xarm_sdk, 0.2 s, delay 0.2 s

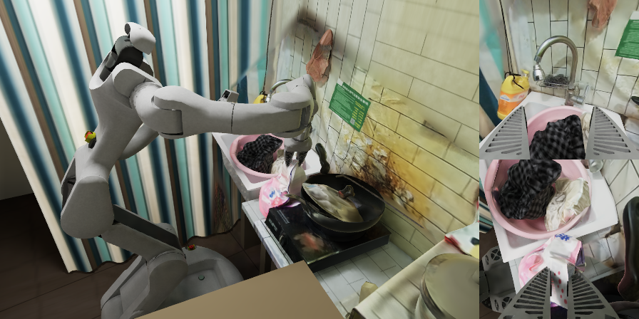R 552 -21 206, 8 24 -97, 94 -34 -1, 30. L 507 267 306, 89 27 -38, 29 -96 0, 119. Base. Camera -95 -1000 1021, 32 76 -56, 92 -39 0
right.set_servo_cartesian([551.7, -20.7, 206.1, -179.7, -14.8, 69.9])
right.set_gripper_position(214)
left.set_servo_cartesian([506.8, 266.9, 305.7, 179.7, -67.8, 17.2])
left.set_gripper_position(840)
base.move(0.0, 0.0, 0.0)

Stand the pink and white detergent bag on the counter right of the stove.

right.set_servo_cartesian([552.1, -20.7, 206.0, -179.8, -14.9, 69.9])
right.set_gripper_position(0)
left.set_servo_cartesian([506.8, 267.2, 305.8, 179.7, -67.8, 17.2])
base.move(-0.2, 0.0, 0.0)
